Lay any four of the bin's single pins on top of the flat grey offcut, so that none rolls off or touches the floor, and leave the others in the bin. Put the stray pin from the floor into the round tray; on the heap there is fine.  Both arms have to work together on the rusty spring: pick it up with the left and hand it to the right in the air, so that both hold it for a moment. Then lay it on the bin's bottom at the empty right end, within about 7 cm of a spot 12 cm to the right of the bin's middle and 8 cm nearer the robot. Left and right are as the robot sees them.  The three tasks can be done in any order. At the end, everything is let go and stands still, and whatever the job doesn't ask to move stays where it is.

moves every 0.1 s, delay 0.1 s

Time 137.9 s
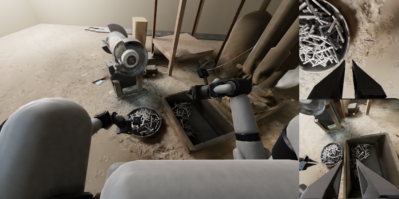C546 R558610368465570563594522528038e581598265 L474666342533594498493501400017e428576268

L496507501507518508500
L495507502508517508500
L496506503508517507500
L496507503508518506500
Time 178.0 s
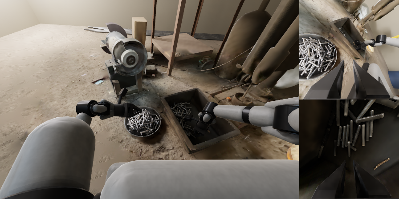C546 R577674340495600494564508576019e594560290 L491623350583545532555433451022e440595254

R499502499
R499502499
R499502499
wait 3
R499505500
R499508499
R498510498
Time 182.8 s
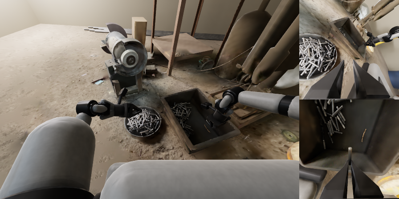C546 R593644338500600502592500539006e610545279 L491623350583545532555433451022e440595254

R535491474502514496494
R523496484501508497494
R522498484501508497494
R524499480503511497494
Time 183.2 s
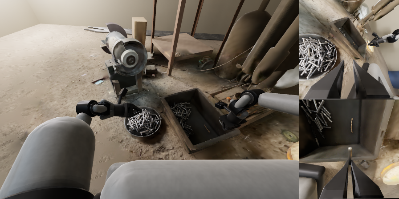C546 R603641332503600505597496525006e616540271 L491623350583545532555433451022e440595254

R522500481501509497494
R525503479501509497494
R524503479503512499494e505486487
R521504479500508498494e502487492
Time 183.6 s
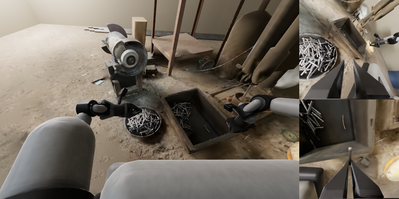C546 R611642325505600509599494510006e619536267 L491623350583545532555433451022e440595254

R525504481499509498494
R525502487502512500494
R520502488501509500494
R523508482499509500494
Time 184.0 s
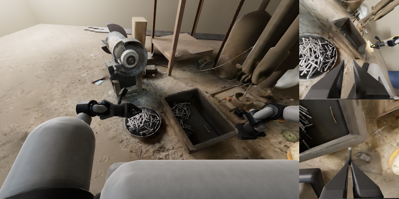C546 R620643319508599508600492497006e620533263 L491623350583545532555433451022e440595254

R521515478498512502494
R517511481498509501494
R518513482498509501494
R518518481499512502494
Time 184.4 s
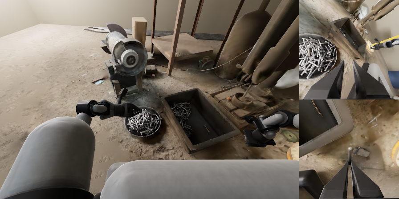C546 R626648312506600506599495485006e620534261 L491623350583545532555433451022e440595254

R515513486499509501494
R512518483498509502494e497506504
R515523483498512502494e496511506
R512515489499508500494
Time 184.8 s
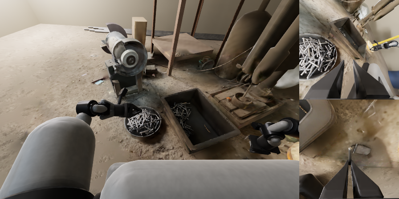C546 R634655305505600503595496469006e620537262 L491623350583545532555433451022e440595254

R506517494500508502494
R508526489499512503494
R508521488498508502494
R504523486498508502494
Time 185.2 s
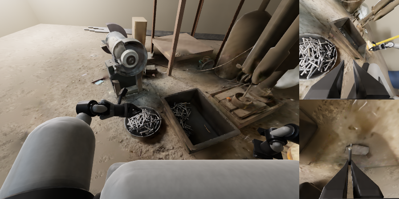C546 R638663301503600501591498458006e619543263 L491623350583545532555433451022e440595254

R505525489499511502494
R506520493499509502494
R502519490498504502494
R500518493499503502494
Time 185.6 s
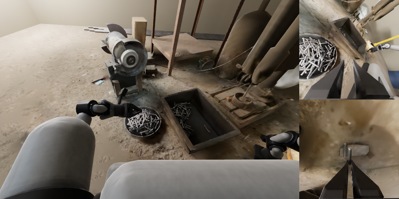C546 R640670299501600501586499448006e618549265 L491623350583545532555433451022e440595254

R501517493e493513508
R501514492498501501494e493511508
R499511496
R497508504
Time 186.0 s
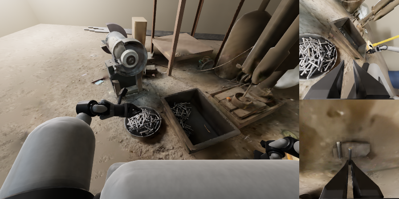C546 R641676296501600499584499446006e616554266 L491623350583545532555433451022e440595254

R497509501
R499508499
R498508498
R498507497
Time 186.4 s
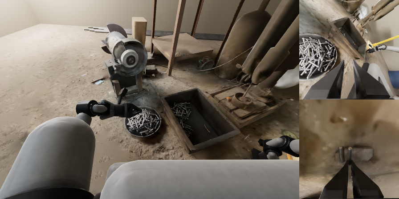C546 R641678298501600501584500446006e614556268 L491623350583545532555433451022e440595254

R498506497
R499505498
R499503498
R498501498
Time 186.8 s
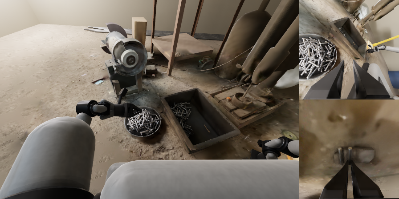C546 R641680297501600501584500446006e614558268 L491623350583545532555433451022e440595254

R499501498
R499501498
R499501498
hold
hold
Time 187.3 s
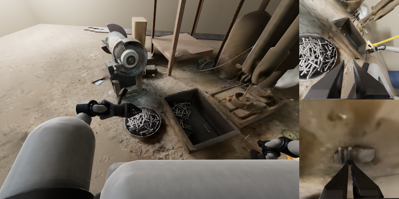C546 R641680297500600500584500447006e614558268 L491623350583545532555433451022e440595254

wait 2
R500501500500500500514
R499500500500500500510
R500500500500500500507
hold
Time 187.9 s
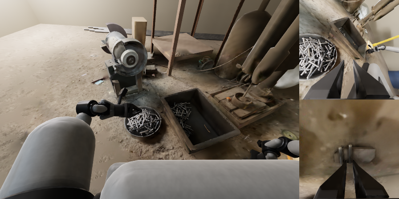C546 R640680297500600500585500447015e614558268 L491623350583545532555433451022e440595254

R501496500
R501493499
R502486498
R504479500
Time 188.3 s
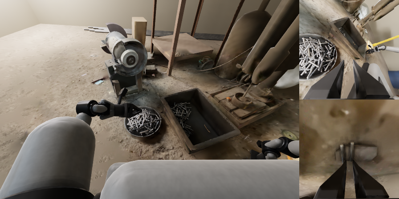C546 R639678296498600499585501447015e615555267 L491623350583545532555433451022e440595254

R500468506497502501500
R496460509493504503500
R491453515490504505500
R488450517488504506500
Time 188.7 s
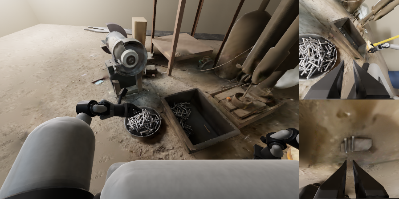C546 R636663298493599489582500443015e617546268 L491623350583545532555433451022e440595254

R487450518490499507500
R487451521493494507500e491478517
R484454520496488506500e491474514
R480455525500483506500
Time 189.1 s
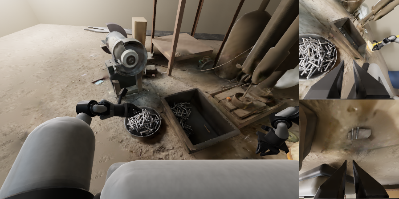C546 R631644302485595474586500449015e615537272 L491623350583545532555433451022e440595254

R477458527502481507500
R477461524502482507500
R477469524502483507500
R475476524502484507500e492489510
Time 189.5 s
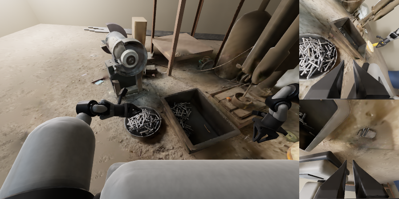C546 R622628312482594472596510473015e613530275 L491623350583545532555433451022e440595254

R472492525502485507500e489497515
R470502525502484507500
R472514523503485506500
R474523517503485506500
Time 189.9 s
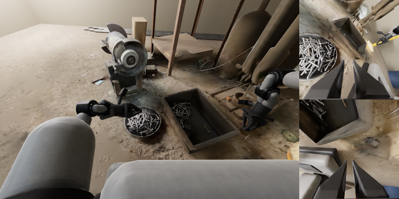C546 R612626323481594472598519495015e610530279 L491623350583545532555433451022e440595254

R482519509502490504500
R482518511505490503500
R481521517509486502500
R486516512507490502500e495503505
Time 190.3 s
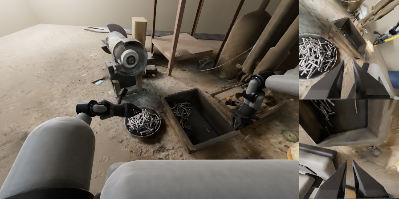C546 R606633329482595476597522513015e609534282 L491623350583545532555433451022e440595254

R482519509506489502500
R483522514508486501500
R486515513506490501500
R481517512506489502500
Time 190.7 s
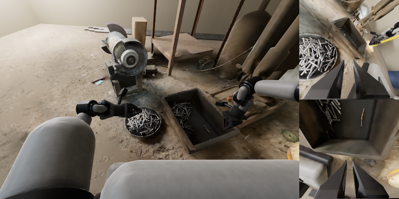C546 R600640333484597481593521530015e607537284 L491623350583545532555433451022e440595254

R481523514508485501500
R485518507505489501500
R481519507504488502500
R481523514507484501500
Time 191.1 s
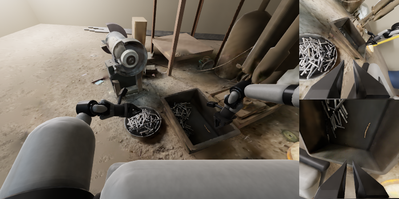C546 R595647338486598487587518547015e604540286 L491623350583545532555433451022e440595254

R478526517508482500500
R475529513507481501500
R477529513507481500500
R479527513507482499500
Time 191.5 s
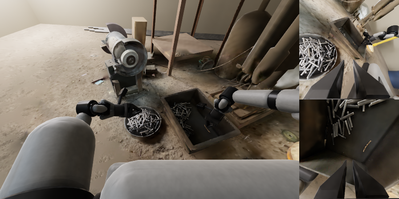C546 R587656345489599496571510569015e600546289 L491623350583545532555433451022e440595254

R478527513506482499500
R479525512505483500500
R484518507503489500500e491516503
R488515505502495500500
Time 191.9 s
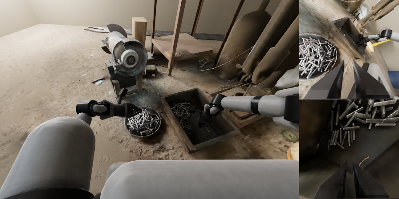C546 R580665350492600502554503584015e595552292 L491623350583545532555433451022e440595254

R490514506502498500500
R490512507502498499500
R489510507502498500500
R491507506
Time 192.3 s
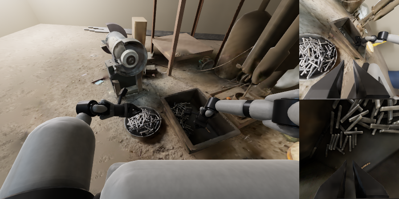C546 R577670352493600503552501585015e592556293 L491623350583545532555433451022e440595254

R496507504
R499508503
R499509502
R498509501
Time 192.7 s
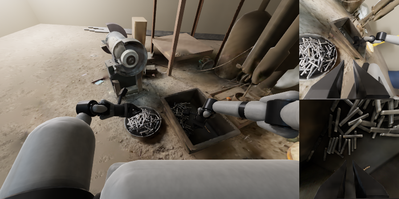C546 R577672353493600504553500585015e589558293 L491623350583545532555433451022e440595254

R497508501
R497505501
R498502501
R498501501
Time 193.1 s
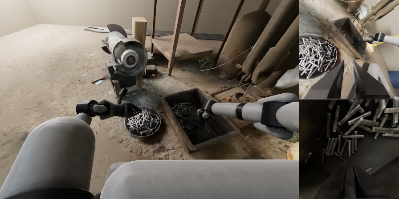C546 R576674353493600504552500585015e588560294 L491623350583545532555433451022e440595254

R499501502
R499501502
R499501501
hold
hold
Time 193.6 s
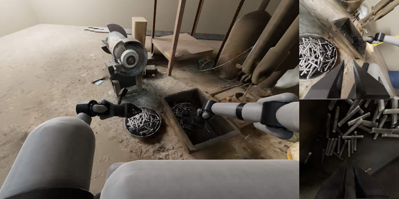C546 R576674353493600504552500585015e588560294 L491623350583545532555433451022e440595254

hold
R499504500
R499508500500499500500
R499510500
R498511499
R498510499
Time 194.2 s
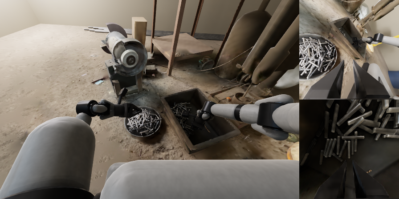C546 R576677354493600505552500586015e586562294 L491623350583545532555433451022e440595254

R498510499
R498508500
R498505500
R498504500
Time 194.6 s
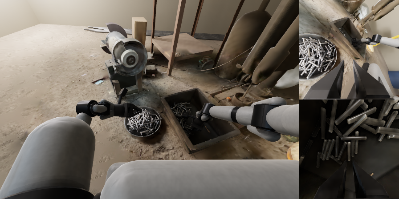C546 R576679354493600504551500586015e584564294 L491623350583545532555433451022e440595254

R499504500
R500504499
R499504499
R499504500
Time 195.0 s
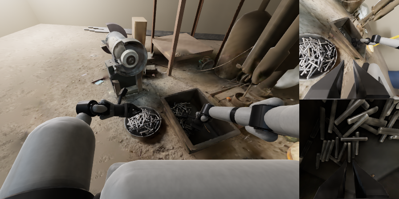C546 R576680354493600505551500586015e583565294 L491623350583545532555433451022e440595254

R499504500
R497503500
R496502501
R496502502
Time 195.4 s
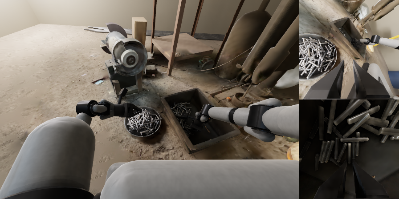C546 R575681354493600505551500586015e582565295 L491623350583545532555433451022e440595254

R496502502
R496502501
R497503500
R498503500500500500485
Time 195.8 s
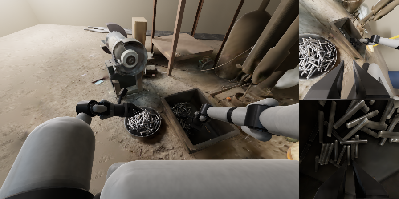C546 R575681355493600505551500586015e581566295 L491623350583545532555433451022e440595254

R499503499500500500485
R499502500501500500495
hold
R501502500
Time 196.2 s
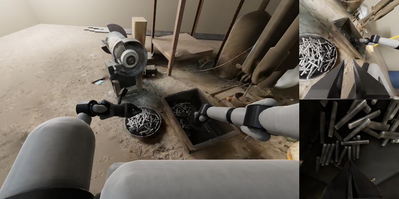C546 R575682355493600505552500586003e581566295 L491623350583545532555433451022e440595254

R499502499
R499502499500500500495
R499501499500500500494
R500502499499500500494
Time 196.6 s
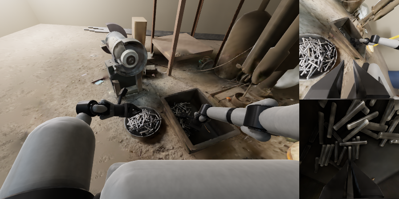C546 R574682355492600505551499586007e581566295 L491623350583545532555433451022e440595254

R500502499499500500494
R501502499
R502502499
R501502499
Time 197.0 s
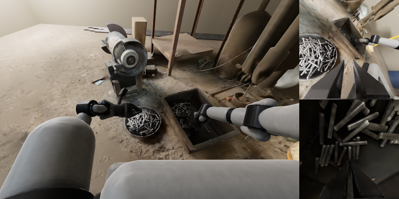C546 R574682355492600505552500586007e582566295 L491623350583545532555433451022e440595254

R501498499502496504494
R501493499503492508494
R504485499502495505494
R509478499
R514468498500508498494
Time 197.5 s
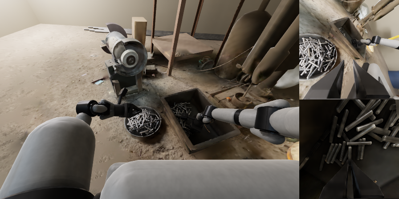C546 R573678351483598505546503589007e589562292 L491623350583545532555433451022e440595254

R521460496500515498494
R532459488499518497494
R537461484498520497494
R536463482499520497494
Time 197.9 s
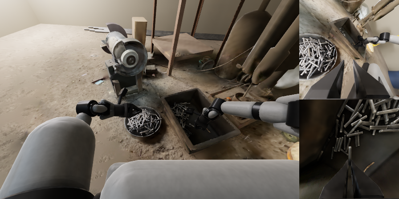C546 R579663347485599507566505575007e600551287 L491623350583545532555433451022e440595254

R535464482499519497494
R535468481500518497494
R535472482501517496494
R534478481500516497494
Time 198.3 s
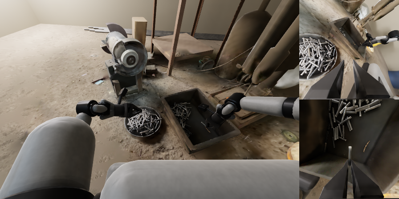C546 R590650339489599510583503556007e610542279 L491623350583545532555433451022e440595254

R533480481500515497494
R523488489500509497494e511492484
R523491488500509498494e510493484
R526491484501512499494
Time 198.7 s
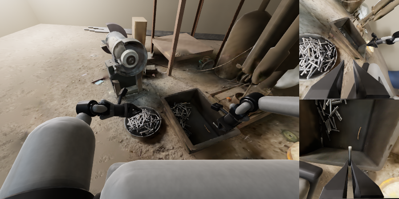C546 R598644335493599513591501542007e615536272 L491623350583545532555433451022e440595254

R522495484500509498494
R525498483500509498494
R524498482501512499494
R521500484500509498494
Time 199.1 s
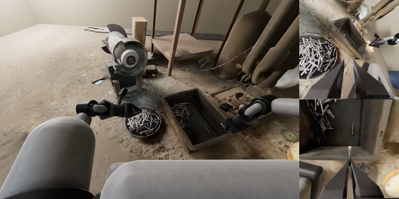C546 R607642328495599515596500527007e618533267 L491623350583545532555433451022e440595254

R524503483499509498494
R524504482500512500494
R521504484500509499494
R524507482499509499494
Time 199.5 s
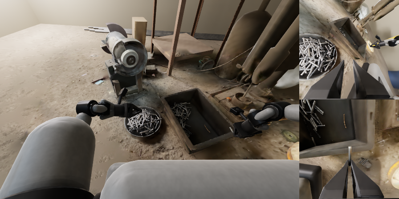C546 R615643321498599514599499514007e619531263 L491623350583545532555433451022e440595254

R525510482499512500494
R521508485499509499494
R522510484499509498494
R523515482499512500494
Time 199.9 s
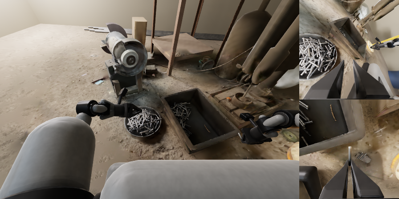C546 R622646316499599514600500501007e620531260 L491623350583545532555433451022e440595254

R519512485499509500494
R520513484499509499494
R520517484499512500494
R516513489499508500494
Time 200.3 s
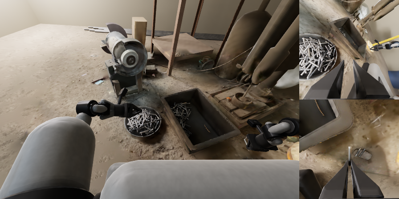C546 R630652309501599512599500485007e621533260 L491623350583545532555433451022e440595254

R514516487499508500494
R515520489500512501494
R514515492500509500494
R512518487499508500494
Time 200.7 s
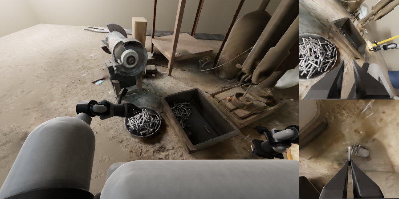C546 R636659302504599510596499472007e621538260 L491623350583545532555433451022e440595254

R513523489500511501494
R511517492500508501494
R509519489499508501494
R510522491500510501494
